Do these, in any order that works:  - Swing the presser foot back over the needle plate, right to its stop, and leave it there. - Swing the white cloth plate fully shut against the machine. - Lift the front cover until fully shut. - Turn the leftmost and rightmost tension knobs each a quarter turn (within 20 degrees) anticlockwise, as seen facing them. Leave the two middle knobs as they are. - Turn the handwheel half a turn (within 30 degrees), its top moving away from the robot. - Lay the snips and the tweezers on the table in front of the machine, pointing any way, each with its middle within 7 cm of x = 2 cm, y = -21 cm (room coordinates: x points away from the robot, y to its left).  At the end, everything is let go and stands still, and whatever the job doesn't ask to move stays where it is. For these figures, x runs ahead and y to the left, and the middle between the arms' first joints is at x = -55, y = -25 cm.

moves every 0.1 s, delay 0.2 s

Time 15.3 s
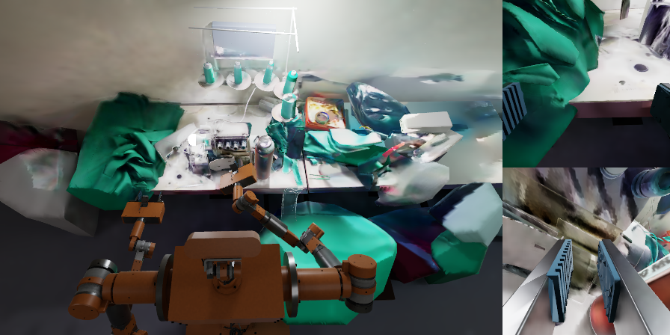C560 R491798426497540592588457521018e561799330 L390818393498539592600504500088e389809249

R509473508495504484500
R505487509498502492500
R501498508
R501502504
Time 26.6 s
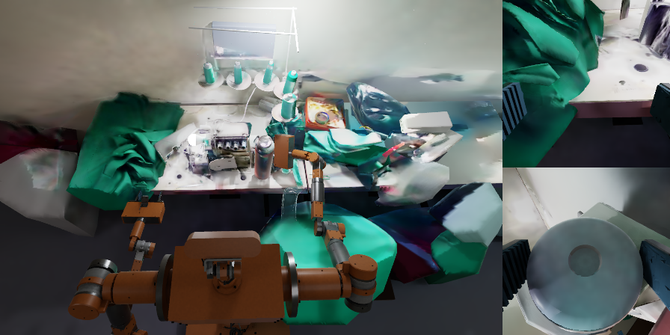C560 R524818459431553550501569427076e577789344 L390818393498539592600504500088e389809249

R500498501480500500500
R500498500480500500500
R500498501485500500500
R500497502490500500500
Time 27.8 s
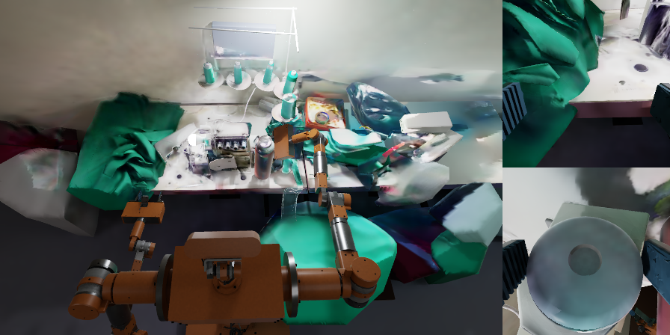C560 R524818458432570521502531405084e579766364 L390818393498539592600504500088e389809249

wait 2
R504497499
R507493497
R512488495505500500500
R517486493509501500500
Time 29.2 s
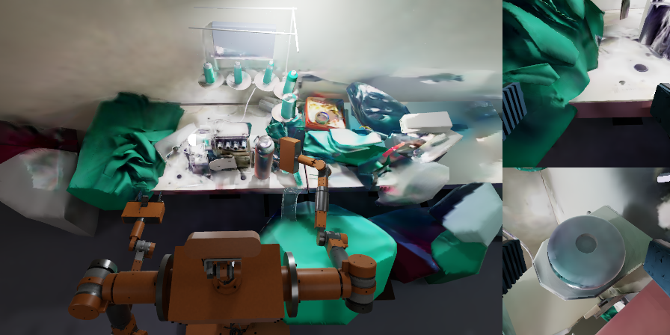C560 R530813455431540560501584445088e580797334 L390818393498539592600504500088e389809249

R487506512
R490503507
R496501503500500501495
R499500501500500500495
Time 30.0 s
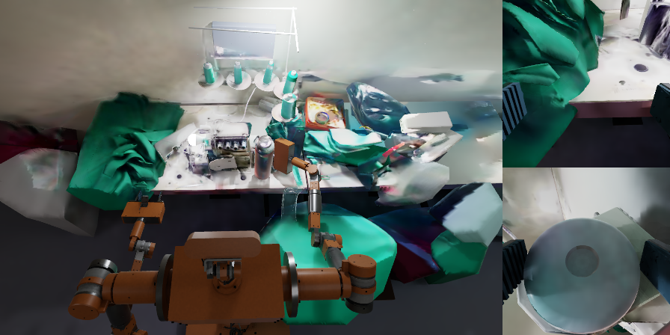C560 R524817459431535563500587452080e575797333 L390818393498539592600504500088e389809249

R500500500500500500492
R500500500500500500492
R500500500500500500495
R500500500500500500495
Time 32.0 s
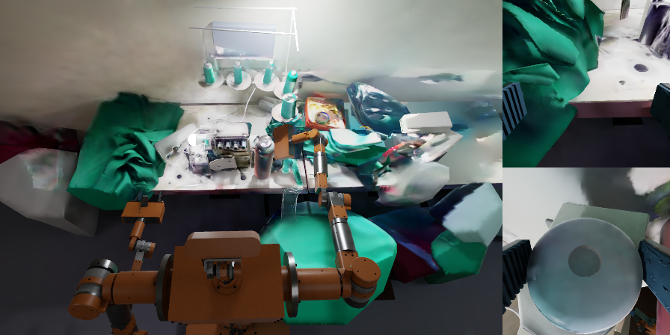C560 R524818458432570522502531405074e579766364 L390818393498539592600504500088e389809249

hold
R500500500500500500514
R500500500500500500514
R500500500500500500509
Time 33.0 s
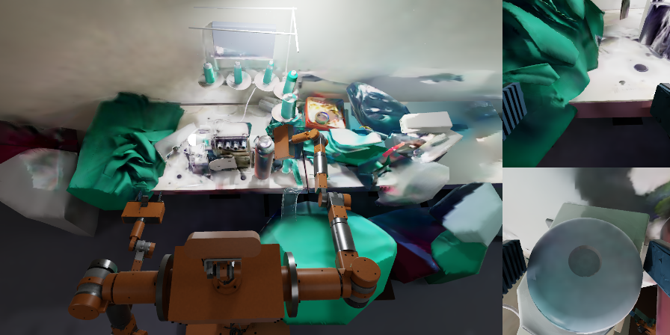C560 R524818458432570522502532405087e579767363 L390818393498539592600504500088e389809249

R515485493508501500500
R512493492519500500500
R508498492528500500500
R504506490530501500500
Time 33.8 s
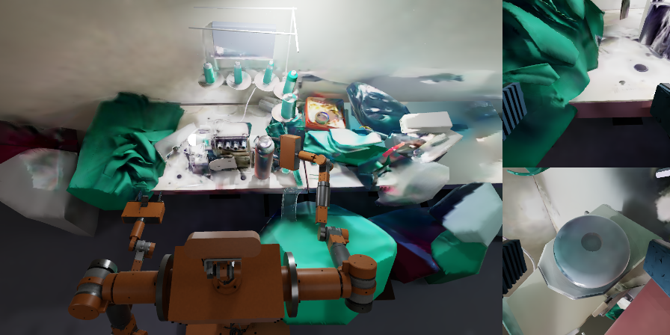C560 R530812455431546557501578438087e580795338 L390818393498539592600504500088e389809249

R484513511503500500500
R487506511
R491503508
R496502504501500500495
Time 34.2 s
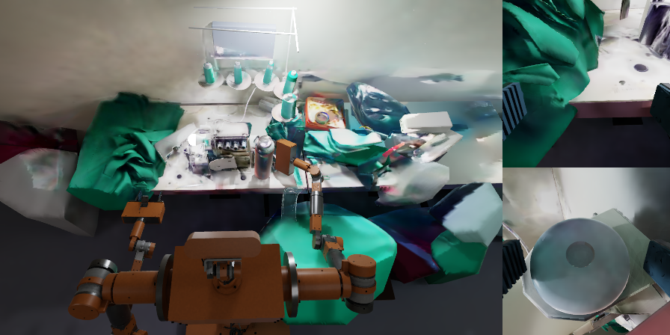C560 R525817457431535563501588452087e576798332 L390818393498539592600504500088e389809249

R499501501501500500495
R500501500500500500492
R500500500500500500492
R500500500500500500492
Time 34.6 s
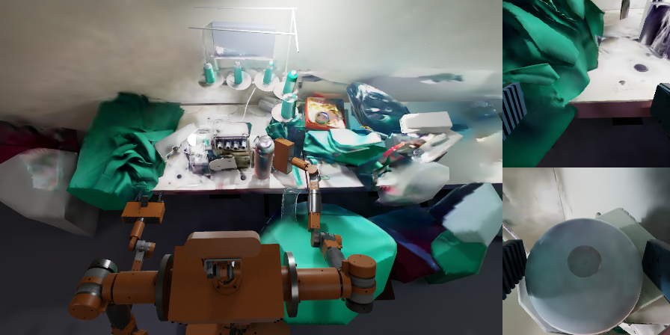C560 R524817459431535564501588453082e574797333 L390818393498539592600504500088e389809249

R500500500500500500492
R499500500500500500492
R500500500500500500495
R500500500500500500495
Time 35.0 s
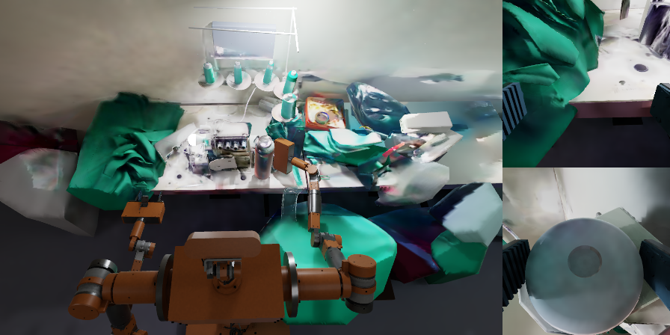C560 R524817459431534564500588453076e574797333 L390818393498539592600504500088e389809249

R500500500496500500506
R500500500492500500500
R501500500485500501500
R500500500481500501500
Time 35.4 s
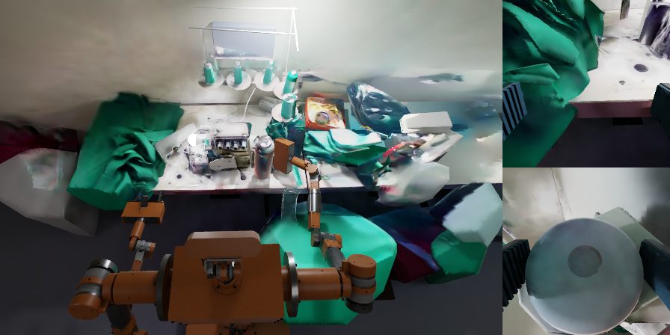C560 R524817459431537563500586450076e575796335 L390818393498539592600504500088e389809249

R501499501480501500500
R501499501479501500500
R500498500479500500500
R500497501480500500500
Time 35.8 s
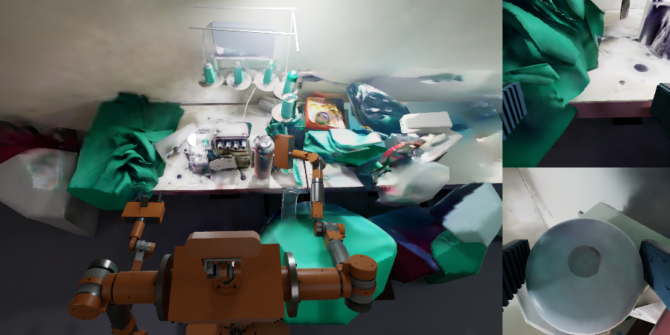C560 R524818459431553550501569428076e577789344 L390818393498539592600504500088e389809249

R501498501480501500500
R500498501480500500500
R500497501484500501500
R500496502490501500500
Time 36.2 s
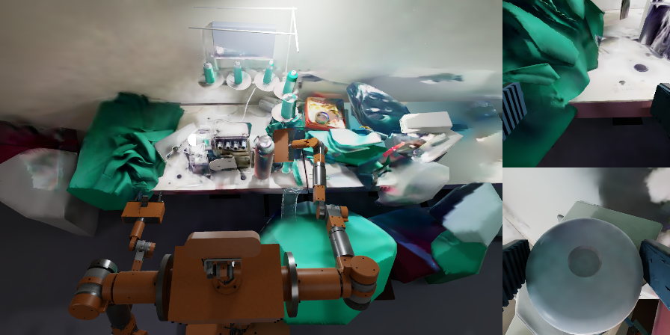C560 R524818458432566531501544410076e578777356 L390818393498539592600504500088e389809249

R500498501495500500514
R500499501498501500512
R500500501500500500507
hold
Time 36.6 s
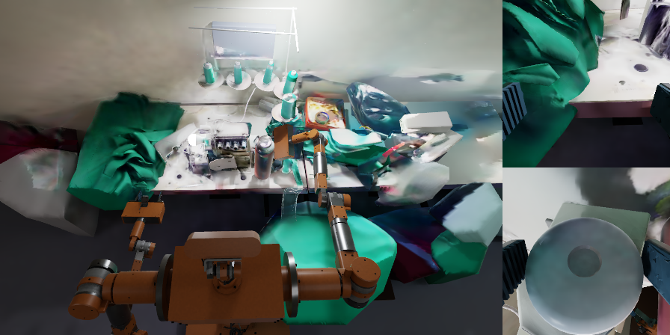C560 R524818458432570522501531405084e579767364 L390818393498539592600504500088e389809249

hold
hold
R503496498
R508492497
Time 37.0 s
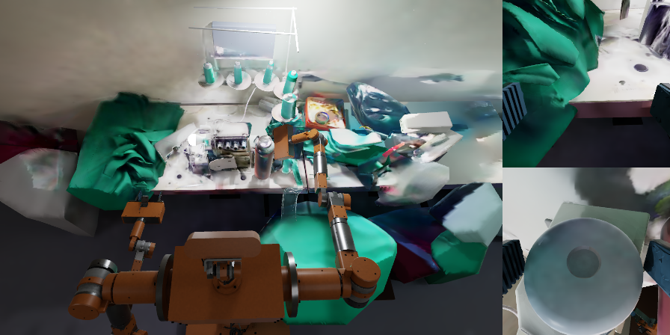C560 R524818458432570522501531405088e579767363 L390818393498539592600504500088e389809249

R513488496505500500500
R516485494509500500500
R512493491519501500500
R508498492528501500500
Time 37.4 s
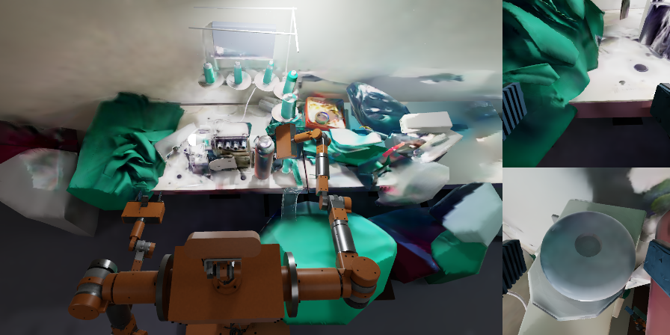C560 R527813457432569525502536407088e580772360 L390818393498539592600504500088e389809249

R503507490530500500500e490552447
R501507492531500500500e486543449
R496509496528500500500
R493512499524500500500
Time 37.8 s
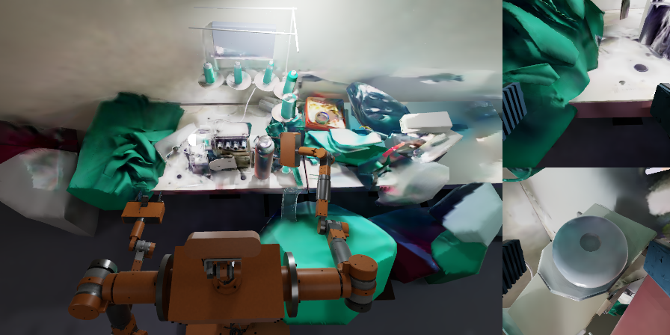C560 R530811455431552551501571429088e580791342 L390818393498539592600504500088e389809249

R488513506513500500500
R484513512503500500500
R487506512
R491503508
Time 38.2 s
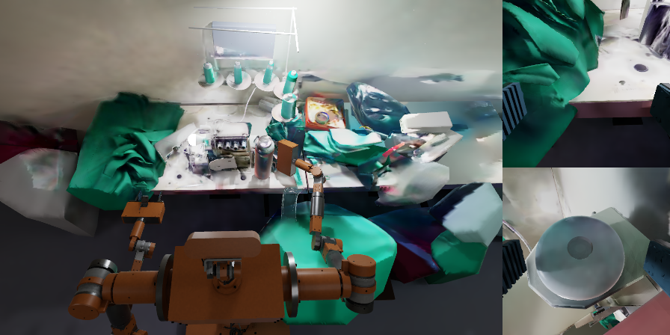C560 R527816456431536563501587451088e575799331 L390818393498539592600504500088e389809249

R496502504501500500495
R499500501501500500495
R500500500500500500492
R500500501500500500492
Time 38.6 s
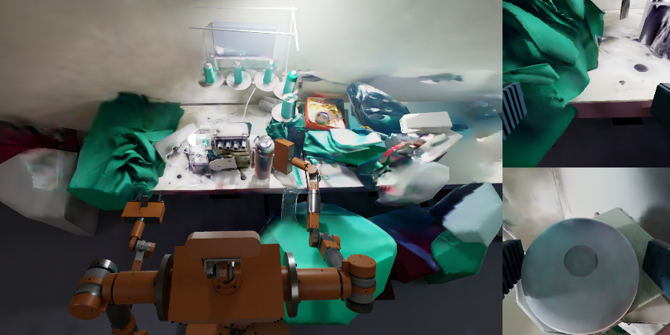C560 R524817459431535563501588452086e573797333 L390818393498539592600504500088e389809249

R500500500500500500492
R500501500500500500492
R500500500500500500492
R500500500500500500492
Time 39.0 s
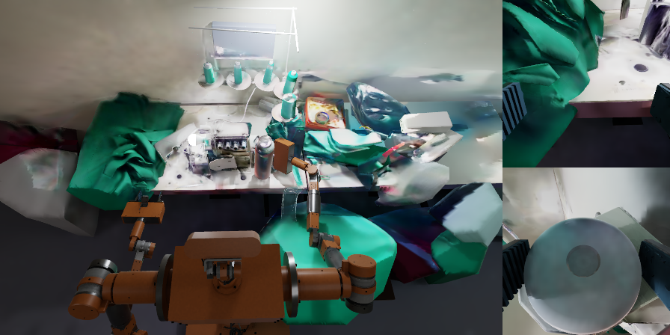C560 R524817459431534564500588453076e573797333 L390818393498539592600504500088e389809249

R500500500500500500495
R500500500500500500495
R500500500496500500506
R500501500492500500500
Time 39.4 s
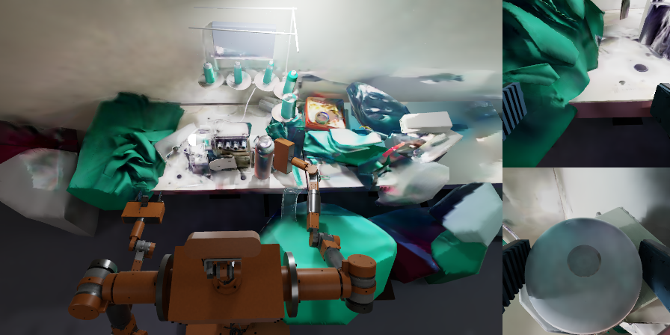C560 R524817459431534564500588453075e573797333 L390818393498539592600504500088e389809249

R500500501486500500500
R500500500481500500500
R501499501480500500500
R501498501480500500500
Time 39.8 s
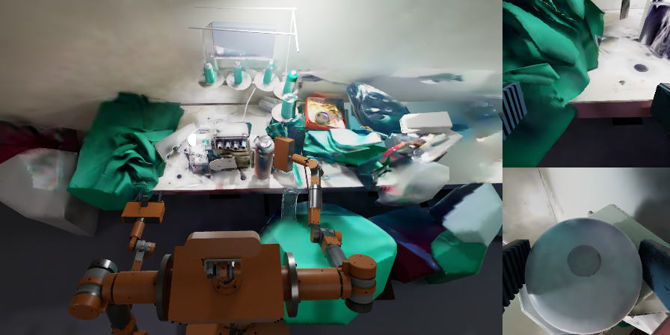C560 R524817459431542559500582442075e574795337 L390818393498539592600504500088e389809249

R501498501480501500500
R501499501480501500500
R501498501479500500500
R501498501479500500500
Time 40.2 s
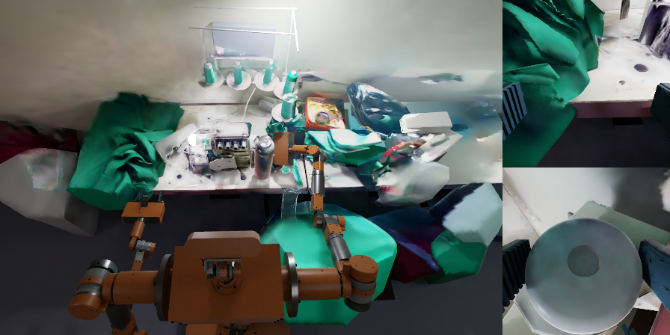C560 R524818459431558543501560420075e576785349 L390818393498539592600504500088e389809249

R500497501485501500500
R500497501490500500500
R500498501495500500500
hold
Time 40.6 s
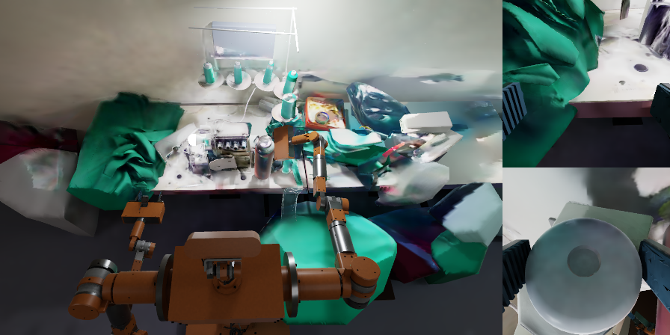C560 R524818458432569525502536407075e578770361 L390818393498539592600504500088e389809249

hold
hold
R500500500500500500514
R500500500500500500513
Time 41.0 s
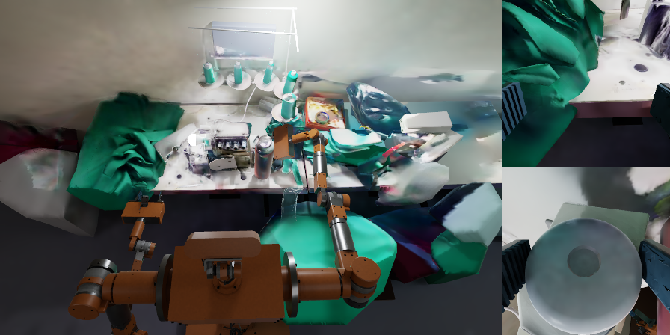C560 R524818458432570522502531405075e578766364 L390818393498539592600504500088e389809249

R500500500500500500508
hold
hold
hold
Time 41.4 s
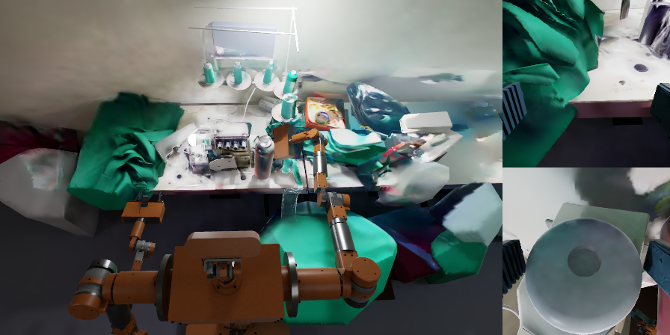C560 R524818458432570522502531405088e578766364 L390818393498539592600504500088e389809249

R503498499
R506495498
R513487495502500501500
R518482493504500501500
R527482486515497498500
R532481480525494496500
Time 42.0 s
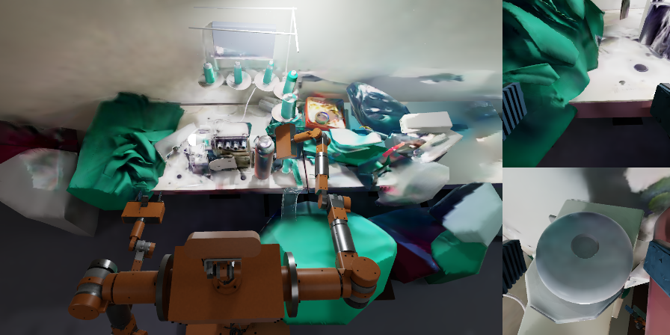C560 R526815457432569522502532405088e579768362 L390818393498539592600504500088e389809249

R543488471526482489500
R552492467523472481500
R556494470522469479500
R555498471522468479500
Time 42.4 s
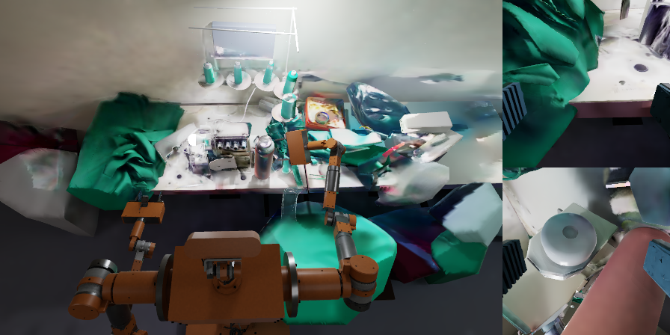C560 R542807447432567531525560424088e589783350 L390818393498539592600504500088e389809249

R547503476522462481494
R539508480520456484495
R535512483518455485492
R535513485519454485493
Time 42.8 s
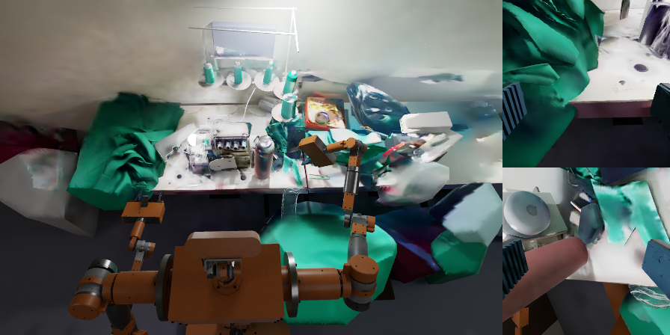C560 R563806436438576520572565476084e606780349 L390818393498539592600504500088e389809249

R535514485519454485491
R535515485519454485493
R535515485519454484491
R535516485519454484493
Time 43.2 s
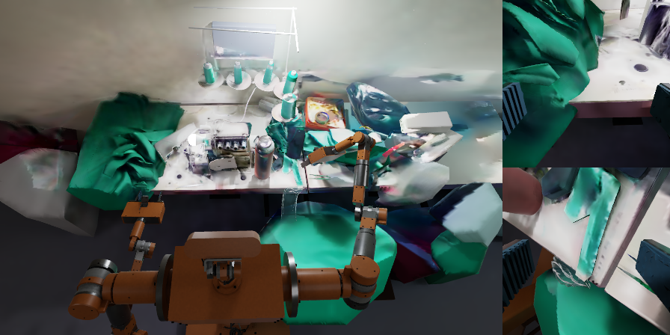C560 R576812429448585502575545549074e615773352 L390818393498539592600504500088e389809249

R533515485517457486492e513504489
R531514486516460486494e514508485
R520510490512472491495
R513507493507483494500
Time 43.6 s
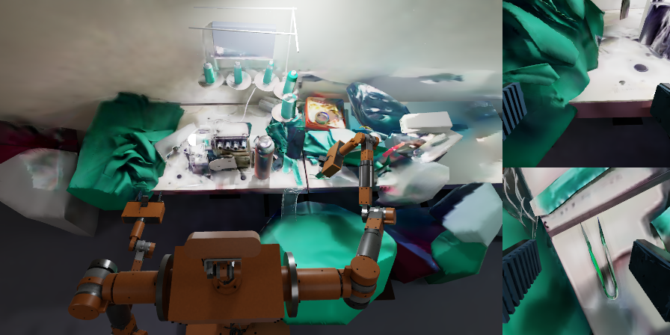C560 R591818423467595499530511595064e621771349 L390818393498539592600504500088e389809249

R507503497503492497500
R502501499
hold
hold
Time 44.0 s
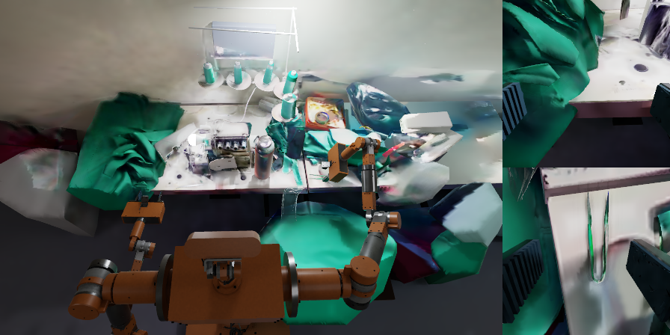C560 R596821421474597502509500600061e625773346 L390818393498539592600504500088e389809249

R499504502
R498507503
R495515507499498500487
R492523511499497500487
R492523509500498500489
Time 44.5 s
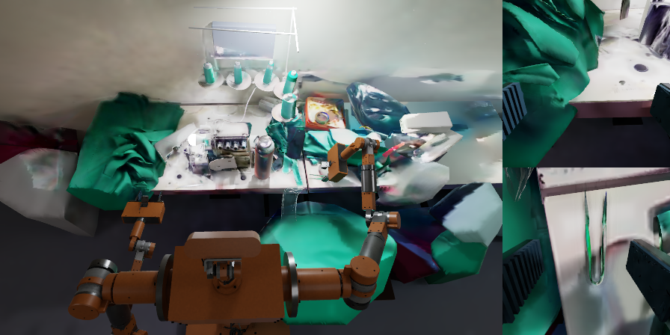C560 R595822422474597502509500600061e625773346 L390818393498539592600504500088e389809249

R494520506500499500494
R498514502
R499508500
R500503500e495504499
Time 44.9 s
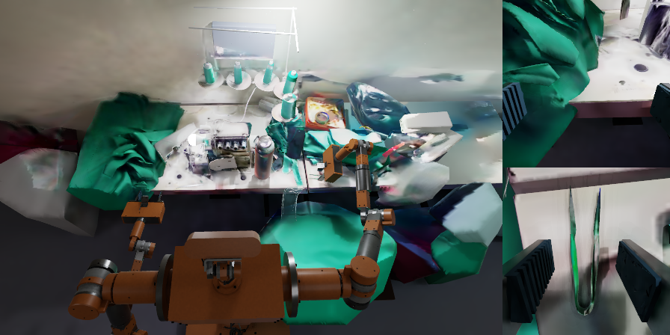C560 R593831425474597501506501600045e620774348 L390818393498539592600504500088e389809249

Re495503500
hold
hold
hold
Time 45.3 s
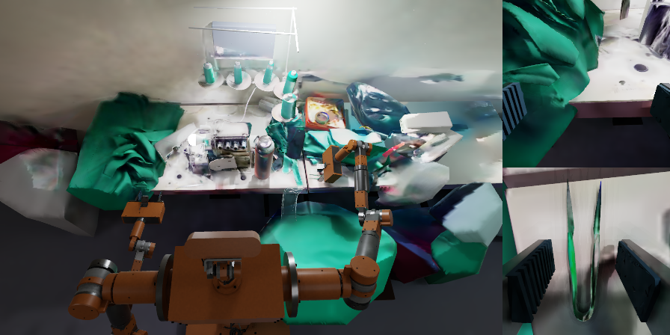C560 R593833425475597501506501600045e619775348 L390818393498539592600504500088e389809249

hold
R500502499
R499503499
R499503499
R500503500
R500503500
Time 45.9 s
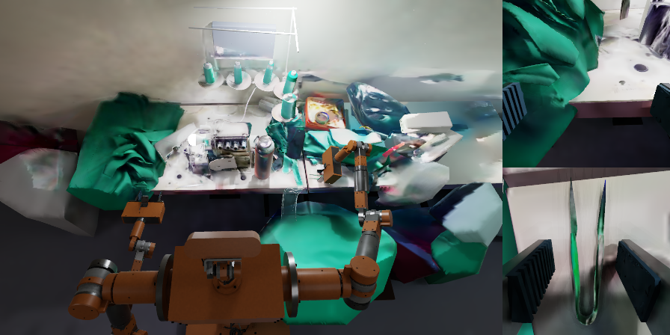C560 R593834425475597500506501600045e619775348 L390818393498539592600504500088e389809249

R500503499
R500503499
R500503500
R500502500
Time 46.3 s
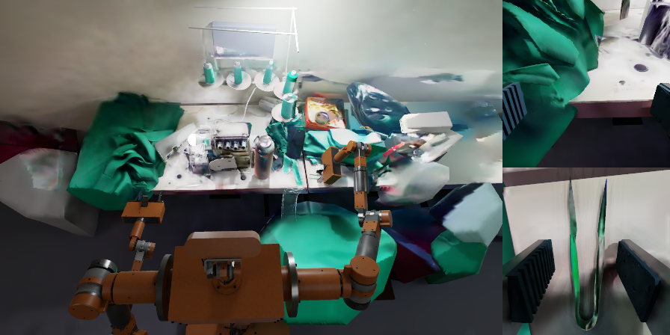C560 R592835425475597500506501600045e619776348 L390818393498539592600504500088e389809249

R500502500
R500503500
R500503500e495504499
R500502500e495504499
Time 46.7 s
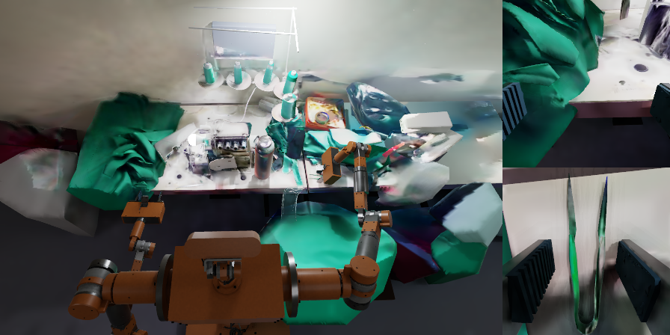C560 R592836425475597501506501600045e618776347 L390818393498539592600504500088e389809249

R500500500
R500500500
hold
hold
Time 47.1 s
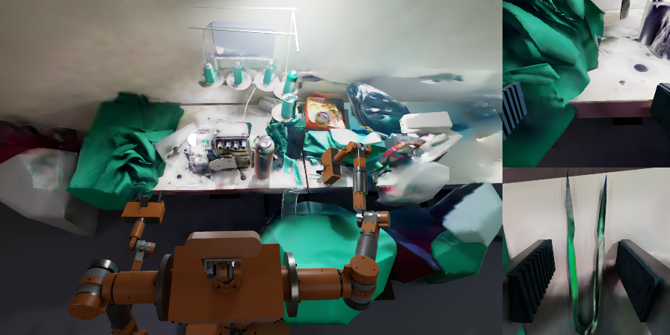C560 R592836425474597501506501600045e617777347 L390818393498539592600504500088e389809249

R500500500500500500467
R500499500500500500467
R500499500500500500477
R500500500500500500488
R500500500500500500488
